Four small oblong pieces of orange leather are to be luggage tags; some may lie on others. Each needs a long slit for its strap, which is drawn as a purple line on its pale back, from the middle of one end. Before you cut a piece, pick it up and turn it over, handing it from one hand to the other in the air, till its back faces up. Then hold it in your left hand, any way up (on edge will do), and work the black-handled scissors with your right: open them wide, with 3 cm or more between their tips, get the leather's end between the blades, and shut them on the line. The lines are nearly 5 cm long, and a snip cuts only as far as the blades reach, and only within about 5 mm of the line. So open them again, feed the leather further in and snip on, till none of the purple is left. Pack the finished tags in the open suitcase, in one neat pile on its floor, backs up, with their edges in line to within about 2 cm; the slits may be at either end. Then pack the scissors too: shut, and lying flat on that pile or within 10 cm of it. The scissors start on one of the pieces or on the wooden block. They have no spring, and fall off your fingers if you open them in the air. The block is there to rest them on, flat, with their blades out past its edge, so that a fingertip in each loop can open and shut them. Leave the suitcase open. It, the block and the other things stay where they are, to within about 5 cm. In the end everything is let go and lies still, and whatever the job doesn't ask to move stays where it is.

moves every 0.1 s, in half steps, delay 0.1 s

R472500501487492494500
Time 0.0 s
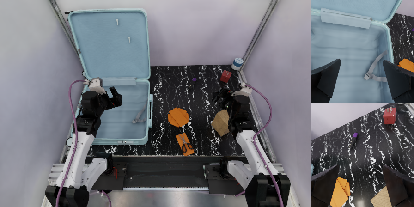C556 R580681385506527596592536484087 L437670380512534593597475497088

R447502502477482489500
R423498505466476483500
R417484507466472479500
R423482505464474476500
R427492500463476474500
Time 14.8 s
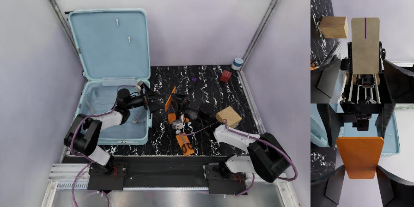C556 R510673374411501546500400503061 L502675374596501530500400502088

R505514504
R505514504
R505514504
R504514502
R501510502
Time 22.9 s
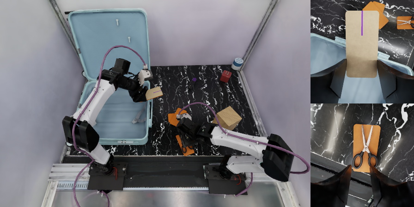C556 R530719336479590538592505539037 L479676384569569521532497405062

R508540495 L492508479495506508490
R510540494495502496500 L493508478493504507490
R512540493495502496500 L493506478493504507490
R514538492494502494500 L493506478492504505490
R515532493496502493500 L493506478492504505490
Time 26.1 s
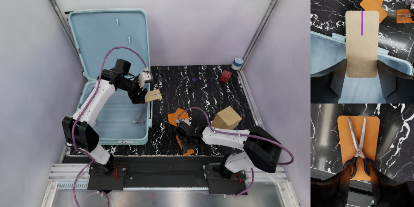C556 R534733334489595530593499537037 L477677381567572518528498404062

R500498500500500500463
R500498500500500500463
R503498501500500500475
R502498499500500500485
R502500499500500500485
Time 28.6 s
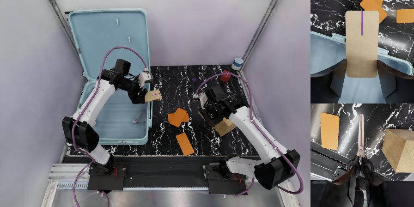C556 R559691349486594530584495554016 L477677381567572518528498404062

R554476553505460504490
R553480554505460504490
R554484556505460504490
R551488555506460506490
R544490552506462506490
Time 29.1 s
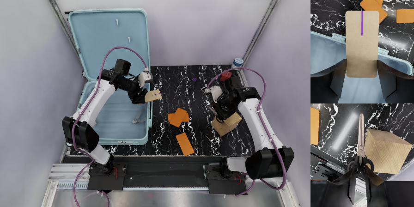C556 R574690358484595528578495563016 L477677381567572518528498404062

R529490543507468507490
R516494537509470506490
R508498532509474506490
R506502532507478507490
R507504534507482507490
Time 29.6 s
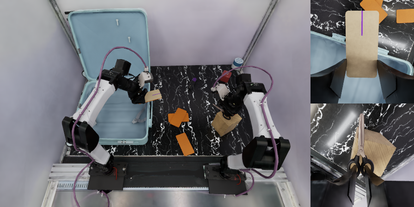C556 R583692363481595526570495571016 L477677381567572518528498404062

R502502534507484507490
R501500535509484506490
R497498533510486508490
R498498532510486508490
R498500532510488508490
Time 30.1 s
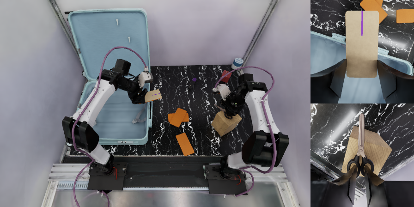C556 R586694365480595524567495574016 L477677381567572518528498404062

R496500528509488506490
R491498527507488507490
R488496522507490507490
R487496520505492508490
R487494520507492507490
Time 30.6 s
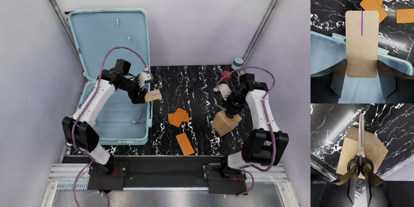C556 R588695366480595525566494575016 L477677381567572518528498404062

R486494518507492507490
R487494517506494506490
R492492514505496504490
R495492510
R498492508
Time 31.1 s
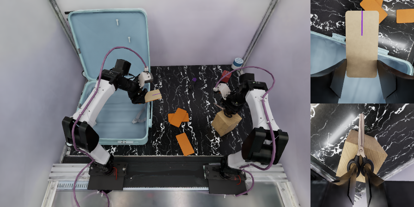C556 R586695367476594526564495576016 L477677381567572518528498404062

R498494504
R498496501
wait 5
R498504501498500501490
R495508503494500501490
R494510506494500501490
R495516503492500503490
R494520499489500502490
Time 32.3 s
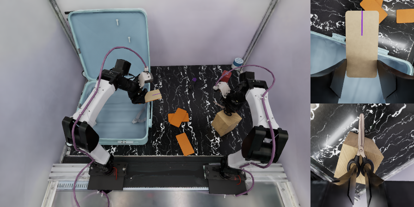C556 R586695370475593526564495577016 L477677381567572518528498404062

R496522498489502502490
R496524498489502502490
R496524498488502503490
R496522498489502502490
R496524498488502503490
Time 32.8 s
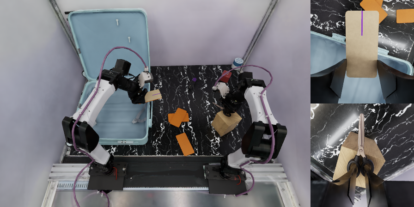C556 R586698370475594522564499577016 L477677381567572518528498404062

R496522498489502502490
R495522496489502502490
R495526496488502503490
R494532494485500502490
R500500500500500500490
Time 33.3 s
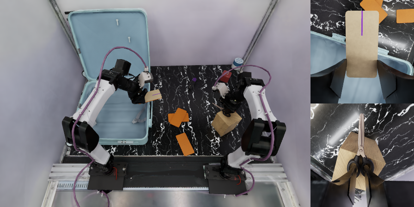C556 R586699370474595520564501577016 L477677381567572518528498404062

hold
hold
hold
hold
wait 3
R499502494
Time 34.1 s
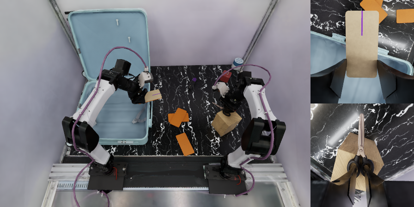C556 R587699372474594521564501577016 L477677381567572518528498404062

R499502491
R498502489
R499502491
R497502492
R499502494
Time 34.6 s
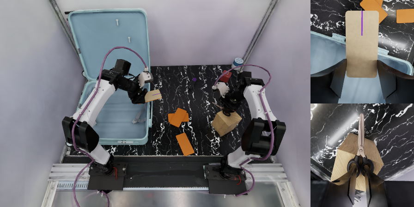C556 R586699371474594521564500577016 L477677381567572518528498404062

R499502494
R499502494
R499502494
R500502496
R500502496
R500502496
R500502496
R500502496
R498502497
R500498496496500500490 L526508512514508496490
R501496494 L554516523528516492490
R502496496496500500534 L578520534540524489490
R502496496496500500534 L592510542553528486490
R502496496496502500531 L595496554559528482490
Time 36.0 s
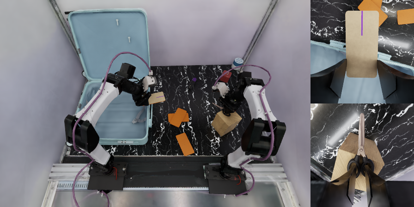C556 R586699370474594520564502577031 L484682382569570517521503402062

R507498507 L595494561563526480490
R509498511 L596492563565526479490
R506498510 L598494564566526480490
R506498510 L601498564566526480490
R506498510 L601506564564526482490
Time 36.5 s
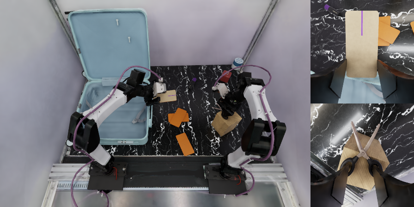C556 R586699369473595518564504577048 L500685388579557524506531405062

R506500510 L600508563561526481490
R504500507 L599504561563528480490
R503500505 L600498558563528480490
R502500503 L601496553565530479490
R500500504 L602496547563530477490
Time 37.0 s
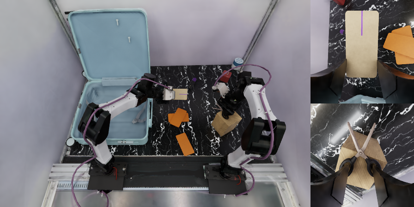C556 R586699370474595518564503577048 L516692397587543525494558419062

R499500503 L603494544563530477490
L602490543563530477490
L602482543565530476490
L602472536567532475490
L600470525568532472490
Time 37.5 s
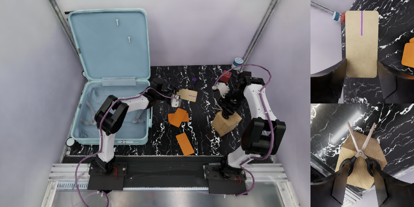C556 R586699370474595518564503577048 L532700403594530518486578439062

L594480496566532473490
L590490475564530474490
L586486456553524479490
L578474454541516482490
L568464462530508484490
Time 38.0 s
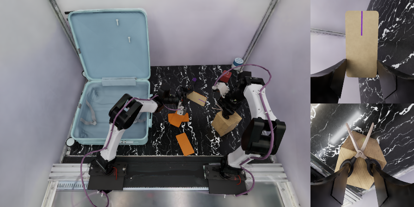C556 R586699370474595518564503577048 L547705400598518507485593467062

L548460482522502486490
L537468496517496489490
L530480503512492493490
L530484503510492494490
L531486500507492493490
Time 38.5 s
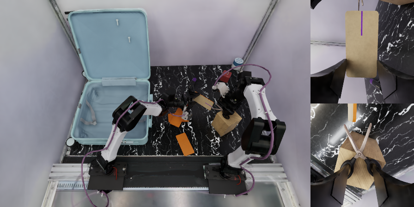C556 R586699370474595519564502577048 L554702393599513503488596475062

L531486500507494493490
L525484503507492493490
L525484506506492494490
L525482506506492494490
L523484507506492494490
